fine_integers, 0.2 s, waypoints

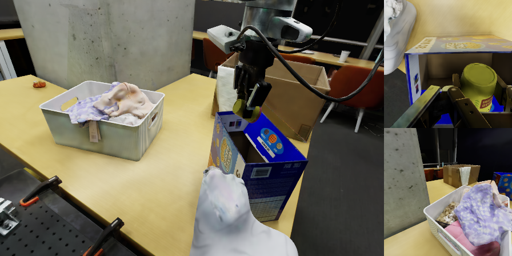R 644 -285 309, -1 1 -100, 73 69 0, 44. Camera 173 -424 544, 72 43 -54, 55 -83 7
64414,-28495,30904,-12410,-28725,-149,4418

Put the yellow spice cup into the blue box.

66126,-30319,30686,-12581,-28794,34,391
